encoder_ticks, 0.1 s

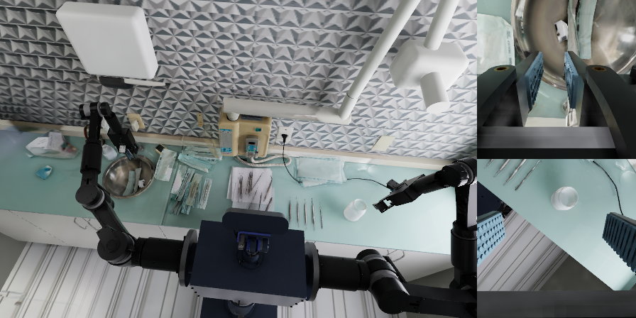R joints 52 0 -108 103 125 -20, 292 -491 402, 27 -1 -96, 64 -74 19, 84. L joints -6 43 -31 91 -96 12, 539 636 151, 1 0 -100, -7 100 0, 21. Camera -196 30 1298, 56 4 -83, 10 -100 2
2643,2046,818,3216,3466,1819,84,1980,2538,1692,3089,960,2180,21

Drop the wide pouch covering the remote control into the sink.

2643,2046,818,3216,3466,1819,84,1975,2547,1695,3093,955,2174,23
